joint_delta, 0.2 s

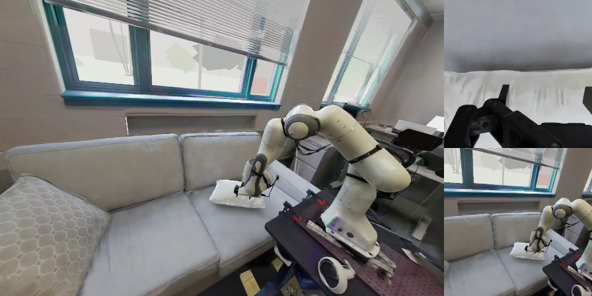R joints 38 56 -12 -125 21 185 48, 476 142 173, 15 -12 -98, 63 78 0, 82. Camera -95 816 944, 72 -54 -43, -53 -83 14

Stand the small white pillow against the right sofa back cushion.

R499505500504499502500500
